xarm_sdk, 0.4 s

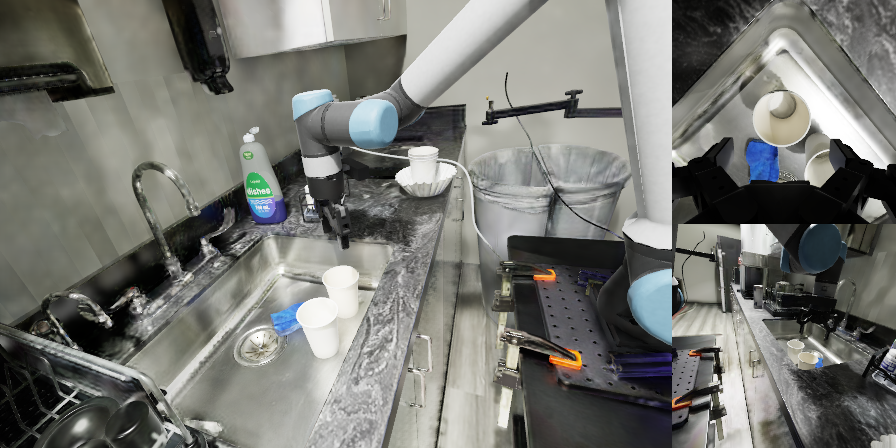R 555 -45 216, 0 0 -100, -70 71 0, 85. Camera 284 524 574, 37 -81 -46, -93 -35 -15
arm.set_servo_cartesian([554.6, -45.2, 215.5, 179.8, 0.1, -135.4])
arm.set_gripper_position(849)

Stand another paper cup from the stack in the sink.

finish()
